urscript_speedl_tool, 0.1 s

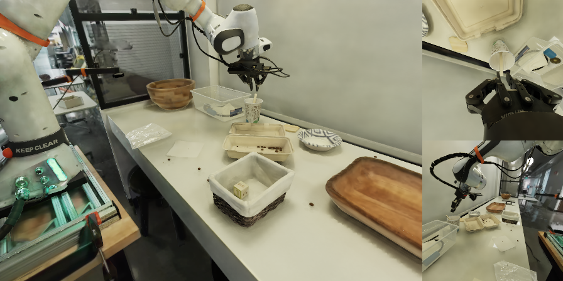R 189 229 961, 23 89 40, -87 0 49, 24. Camera 405, -2 46 89, 100 5 0

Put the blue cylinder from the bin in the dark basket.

speedl(in_tool([-0.008, 0.139, 0.005, 0.06, 0.37, 0.31]), a=5)
rq_move(187)
